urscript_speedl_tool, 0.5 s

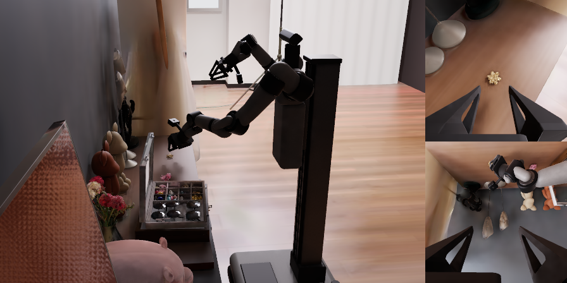R -2 439 2063, -78 62 -8, 8 -2 -100, 89. L -180 783 2052, -46 76 46, 74 4 67, 54. Camera 838, 0 34 94, 100 0 0

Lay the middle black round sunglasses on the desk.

speedl(in_tool([0.000, 0.000, 0.000, 0.00, 0.00, 0.00]), a=5) # right
rq_move(2) # right
speedl(in_tool([-0.038, -0.104, -0.154, -0.08, -0.12, 0.16]), a=5) # left
rq_move(95) # left
